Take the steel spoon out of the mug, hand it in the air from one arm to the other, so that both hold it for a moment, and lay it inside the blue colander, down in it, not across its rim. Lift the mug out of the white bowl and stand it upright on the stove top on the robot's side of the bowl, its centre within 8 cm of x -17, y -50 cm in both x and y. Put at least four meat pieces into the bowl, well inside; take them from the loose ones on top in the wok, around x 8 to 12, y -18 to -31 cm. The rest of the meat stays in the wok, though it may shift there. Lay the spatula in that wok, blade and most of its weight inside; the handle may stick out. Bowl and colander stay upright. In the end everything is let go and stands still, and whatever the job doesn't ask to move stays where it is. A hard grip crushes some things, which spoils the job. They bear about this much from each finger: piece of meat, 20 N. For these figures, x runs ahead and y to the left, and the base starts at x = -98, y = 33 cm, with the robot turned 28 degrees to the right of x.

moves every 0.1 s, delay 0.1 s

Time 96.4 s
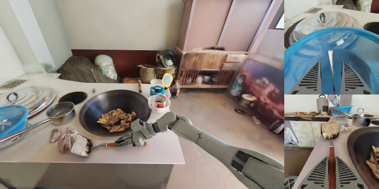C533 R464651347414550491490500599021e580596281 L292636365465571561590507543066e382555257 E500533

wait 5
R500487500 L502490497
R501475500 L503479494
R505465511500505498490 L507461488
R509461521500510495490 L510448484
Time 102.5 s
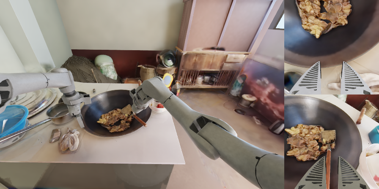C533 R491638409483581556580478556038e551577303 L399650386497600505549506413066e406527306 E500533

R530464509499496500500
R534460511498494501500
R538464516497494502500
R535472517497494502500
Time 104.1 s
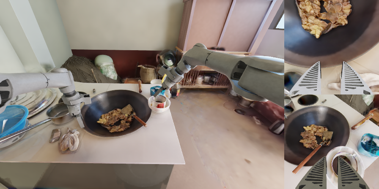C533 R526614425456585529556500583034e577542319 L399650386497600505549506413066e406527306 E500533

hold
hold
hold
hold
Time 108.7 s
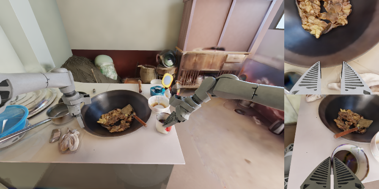C533 R535636372448585508516500599011e618553291 L399650386497600505549506413066e406527306 E500533

R499500499500499501520
hold
hold
hold
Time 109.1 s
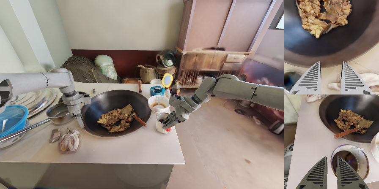C533 R535636371448585508515500599030e618553291 L399650386497600505549506413066e406527306 E500533

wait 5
R500487500
R500474500
R499452503
R500438503
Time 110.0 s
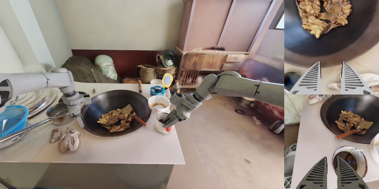C533 R535627370447585507514501599030e619550292 L399650386497600505549506413066e406527306 E500533

R500446504
R500460504
R500479503
R500490503
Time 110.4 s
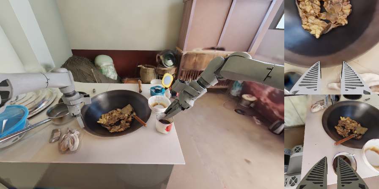C533 R535612371447585508514500599030e620544293 L399650386497600505549506413066e406527306 E500533

R500496501
R500497501
R500497501
R499497501
R499498501
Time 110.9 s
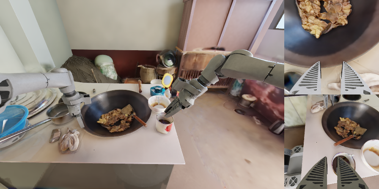C533 R535611371447585508515500599030e620544293 L399650386497600505549506413066e407527306 E500533

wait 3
B501498494
B502498488
B502497483
B503497481
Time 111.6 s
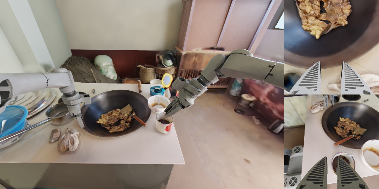C533 R536611371447585508515500599030e620544292 L400650387497600505548506413066e407527307 E500533

B503497480
B503497480
B503497480
B503497480
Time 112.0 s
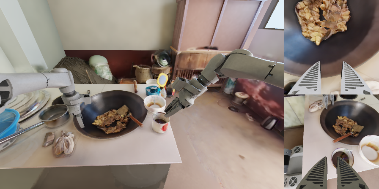C533 R539613371448585509517500599030e622545291 L404652389497600505547506412066e409529309 E500533

B503497480
B503497480
B503496480
B503496480
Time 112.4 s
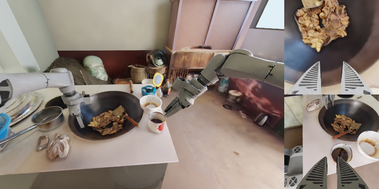C533 R535615373448585509516500599030e618548294 L399654390497600505548506412066e405531311 E500533

B503496480
B503497480
B503497480
B503497480
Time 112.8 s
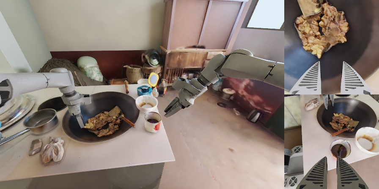C533 R534614370448585509517500599030e618547290 L399653388497600505547506412066e405530308 E500533

B503497480
B503497479
B504497479
B504497480
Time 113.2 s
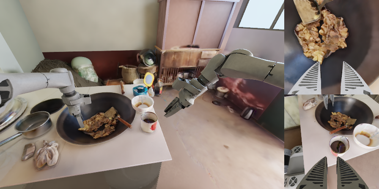C533 R534614370448585509517500599030e618547290 L399653388497600505547506412066e405530308 E500533

B504497480
B503497480
B503497480
B503497480
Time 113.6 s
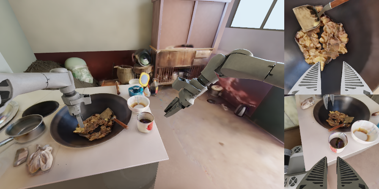C533 R534614370448585509517500599030e618547290 L399653388497600505547506412066e405530308 E500533

B503497480
B503497480
B503497480
B504497479
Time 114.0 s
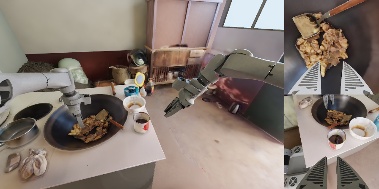C533 R536611370448585509517500599030e619544290 L401650389497600505547506412066e406527309 E500533

B504497480
B504497480
B503497480
B503497480
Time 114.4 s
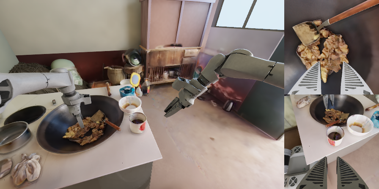C533 R536611371448585509517500599030e619544290 L401650389497600505547506412066e406527309 E500533

B503497480
B504497480
B504497480
B504497480
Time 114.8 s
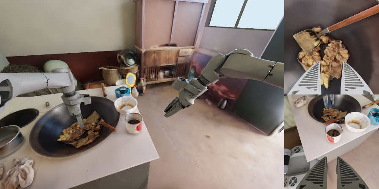C534 R538615370448585509517500599030e622547290 L403654387497600505547506412066e409531307 E500533

B503498485
B502498491
hold
hold
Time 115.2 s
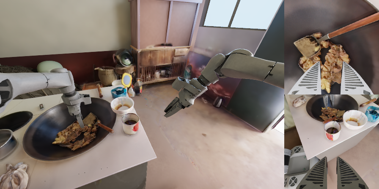C534 R537615370447585509516500599030e621547291 L402654386497600505548506412066e408531307 E500533

hold
hold
L499511499499501500500
L498521498
L499529498499502500500
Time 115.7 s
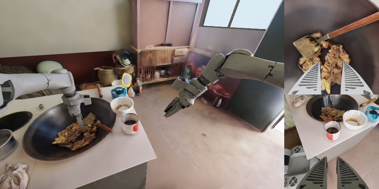C534 R537615370447585509516500599030e621547291 L401657386497600504547505412066e410533307 E500533

L501531499
L502525499
L502518499
L502513501
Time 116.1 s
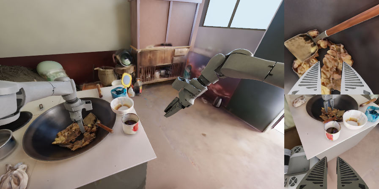C534 R537615370447585509516500599030e621547291 L400667386497600504546505411066e413539310 E500533

L502512501
L502507500
L502503500
L501500501500500499475
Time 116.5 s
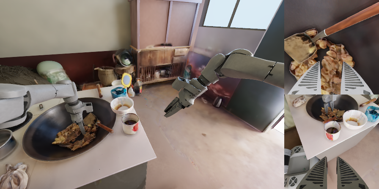C534 R537615370447585509516500599030e621547291 L400670386497600504546505411066e415541310 E500533

L501500501500500499475
L502500500500500500490
hold
hold
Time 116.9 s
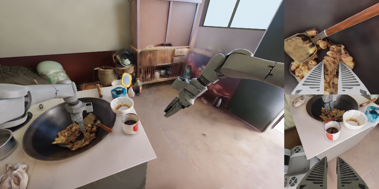C534 R537615370447585509516500599030e621547291 L401670386497600504546505411044e416541311 E500533

hold
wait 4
L500495500
L500490500
L500478500
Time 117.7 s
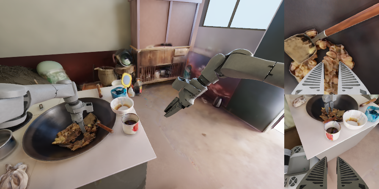C534 R537615370447585509516500599030e621547291 L401668386497600504546504411043e414539310 E500533

L500469501
L507456509503498498500
L515446516504495496500
L529446525506493494500
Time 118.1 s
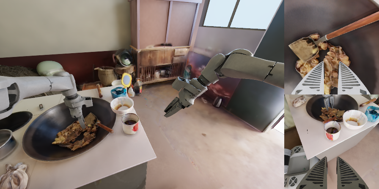C534 R537615370447585509516500599030e621547291 L405653388500600505548504413043e410532308 E500533

L539451531507492492500
L545459533507490491500
L548464535508490491500
L551473536508489490500
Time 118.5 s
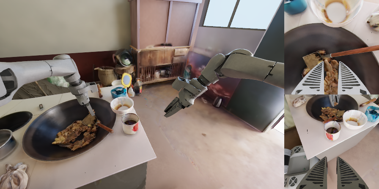C534 R537615370447585509516500599030e621547291 L423636401512598516560506420043e411526308 E500533

L553480536508489489500
L554491535508488489500
L554498534508488489500
L553508532507488489500
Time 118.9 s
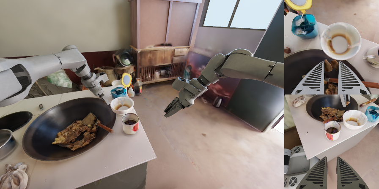C534 R537615370447585509516500599030e621547291 L446628417524591533573505432043e416528311 E500533

L553514531507488489500
L545532524504492492500
L537548518502495495500
L526549513501497497500e532528510
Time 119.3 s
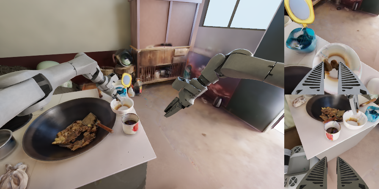C534 R537615370447585509516500599030e621547291 L464637429530585543582501442043e424537315 E500533

L519548506
L509540500
L505525500
L501511501
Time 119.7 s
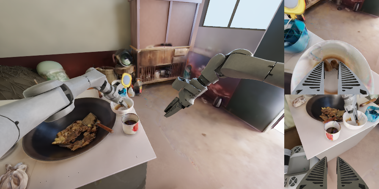C534 R537615370447585509516500599030e621547291 L469651431531585543582499443043e435543318 E500533

L500505500
L498502500
L497501500
L497501501
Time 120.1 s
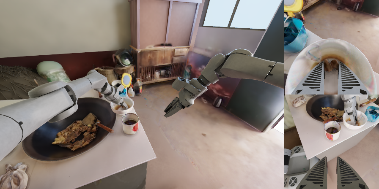C534 R537615370447585509516500599030e621547291 L469652431531585543582499443043e437544318 E500533

L497501501
Le496501499
Le495501499
L502504496
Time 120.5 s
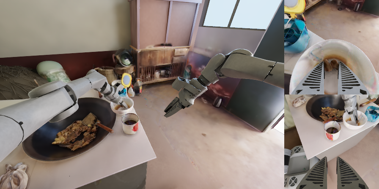C534 R537615370447585509516500599030e621547291 L468652431530585544582500443043e436544318 E500533

hold
hold
hold
hold
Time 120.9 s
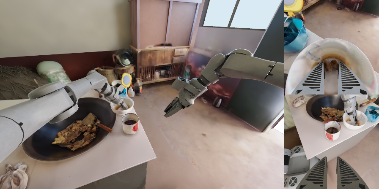C534 R537615370447585509516500599030e621547291 L469652431531585543582499443043e436545318 E500533

hold
hold
hold
hold
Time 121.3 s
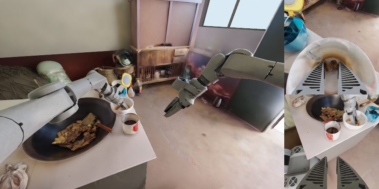C534 R537615370447585509516500599030e621547291 L469653431530585543582499443043e436545318 E500533

L500499501501500500510
L500499501500500500510
L499501499500500500507
L501497502e498500499
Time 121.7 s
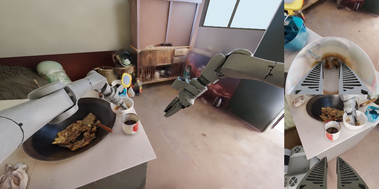C534 R537615370447585509516500599030e621547291 L469652431530585543582500443052e436545317 E500533

hold
L499498502
L499488499
L498479496
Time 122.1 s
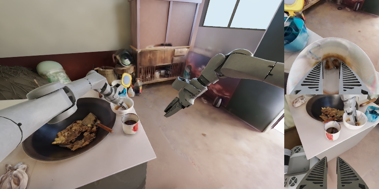C534 R537615370447585509516500599030e621547291 L469650431531584544582500443052e432544317 E500533

L491467490
L489457486
L479457481498505504500
L471464477496509507500
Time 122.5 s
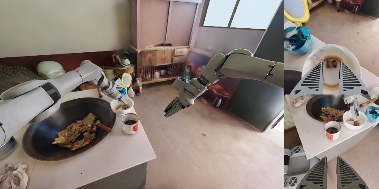C534 R537615370447585509516500599030e621547291 L466636426531585542580500440052e422540313 E500533

L459477475495514511500e486474495
L453490473494518513500e491476496
L450500469493521514500
L446500471493522515500
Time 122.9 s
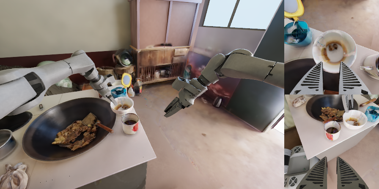C534 R537615370447585509516500599030e621547291 L448632413523594526562507422052e417532312 E500533

L445506470493522515500
L447513469493522514500
L449525468494518512500
L452533468495515510500
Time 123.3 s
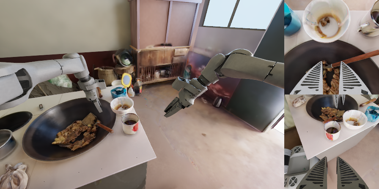C534 R537615370447585509516500599030e621547291 L425638401508599512535509407052e414529310 E500533

L459541469495512508500
L464544470495510506500
L474536478497507504500
L481526483498504502500
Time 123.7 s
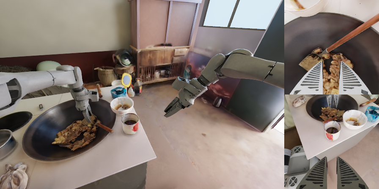C534 R537615370447585509516500599030e621547291 L411652392500600507520507402052e410532308 E500533

L491514490e501499500
L497507494e503496502
L502497503
hold
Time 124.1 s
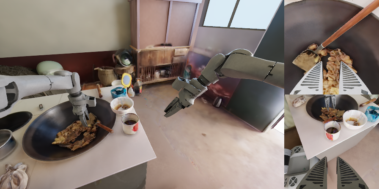C534 R537615370447585509516500599030e621547291 L408655390499600506518506402052e410533308 E500533

L501502497
L501502497
L501501499
hold
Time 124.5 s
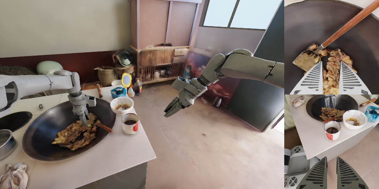C534 R537615370447585509516500599030e621547291 L409656389499600505518506402052e410533308 E500533

hold
hold
L500513500
L499525500
L500535498
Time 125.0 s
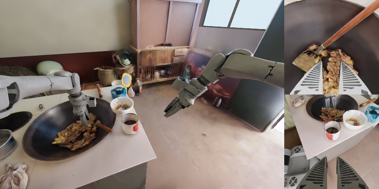C534 R537615370447585509516500599030e621547291 L408660390499600506518506402052e412535309 E500533

L501538498
L502530497
L502522497e518514508
L502516499e517511507
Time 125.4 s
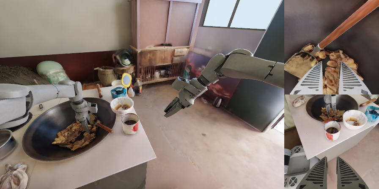C534 R537615370447585509516500599030e621547291 L408672389499600505519505402052e417542311 E500533

L501510503
L501507501
L501504498
L502501499499500500477
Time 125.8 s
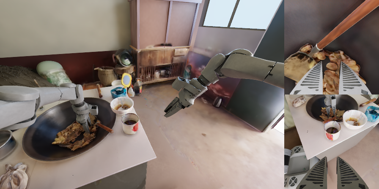C534 R537615370447585509516500599030e621547291 L408674390499600506518506402052e421544313 E500533

L501501499499499500477
L501501498499500500490
L501502497
L500501498
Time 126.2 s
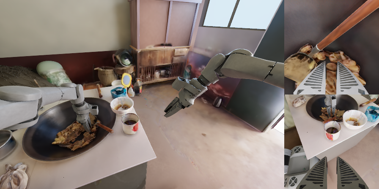C534 R537615370447585509516500599030e621547291 L408674390499600505518505402032e422544313 E500533

hold
hold
hold
hold
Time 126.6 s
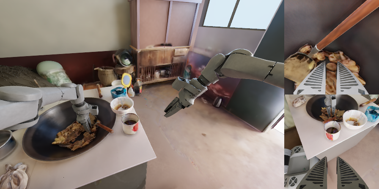C534 R537615370447585509516500599030e621547291 L408674390499600505518505402032e422544313 E500533

hold
L500495500
L500490500
L499475501
L498464503
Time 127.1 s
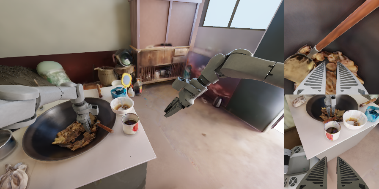C534 R537615370447585509516500599030e621547291 L409671388500600503518504402032e419541312 E500533

L507448512503495498500
L517438517505491495500
L530436525506486492500
L535440528506484490500
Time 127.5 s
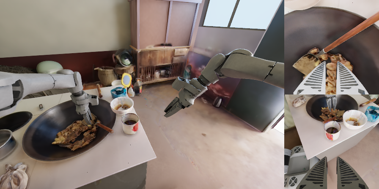C534 R537615370447585509516500599030e621547291 L417650394505600508529506404032e413530309 E500533

L544450531507482488500
L549457533508479487500
L551471534509477486500
L553481535509476485500
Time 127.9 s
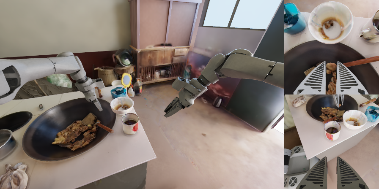C534 R537615370447585509516500599030e621547291 L437631409521595525556509418032e412526309 E500533

L549498528506477485500
L547509524505479486500
L540530519504484490500
L535547515502488493500
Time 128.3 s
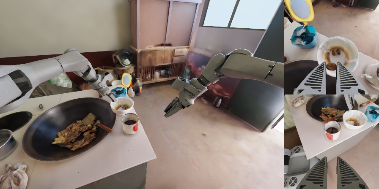C534 R537615370447585509516500599030e621547291 L456631422529586542579503439032e414533310 E500533

L526554509500494496500
L519554505
L508540503
L505526501e511517502
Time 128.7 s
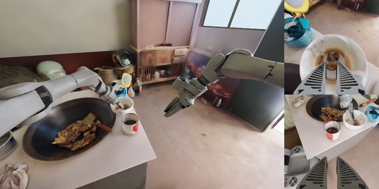C534 R537615370447585509516500599030e621547291 L464650425530585543582500443032e420543313 E500533

L501512501e504511500
L501508497
hold
hold
